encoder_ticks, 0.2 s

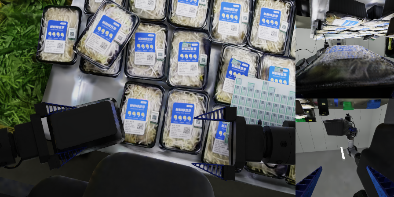R joints -15 -65 35 -95 -160 77 -27, 217 -111 272, -15 99 1, -99 -15 0, 103. L joints -18 101 -88 -125 41 -51 -80, 189 176 211, 46 -84 -29, 88 48 1, 98. Camera 143 -12 1122, 17 4 -98, 21 -98 0
1878,1306,2452,965,231,2925,1738,103,1841,3193,1044,628,2520,1472,1133,98

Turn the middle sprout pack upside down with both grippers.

1881,1297,2444,981,224,2944,1733,103,1861,3184,1037,626,2547,1461,1165,92
